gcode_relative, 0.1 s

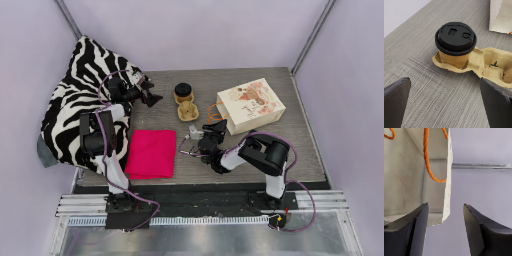R 318 -109 127, 97 -23 -7, 6 -6 100, 44. L 499 203 159, 52 -85 -11, -85 -53 2, 86. Camera -170 9 952, 50 2 -87, -1 -100 -3

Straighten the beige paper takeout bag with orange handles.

T1 G91 G1 X2.0 Y-2.2 Z-0.8 A-0.7 B0.0 C-0.3 S44.5
T2 G91 G1 X0.0 Y0.0 Z0.0 A0.0 B0.0 C0.0 S86.8
